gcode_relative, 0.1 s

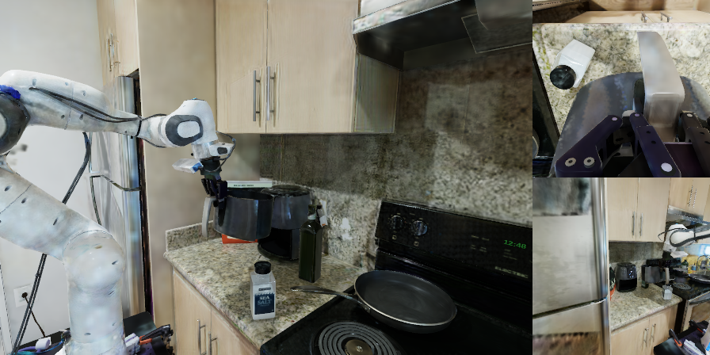R 375 70 340, 20 -1 -98, -4 100 -1, 30. Camera -32 -728 569, 60 78 -15, 79 -61 1

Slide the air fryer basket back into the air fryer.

G91 G1 X1.8 Y9.2 Z-7.4 A0.2 B0.0 C-0.1 S0.0
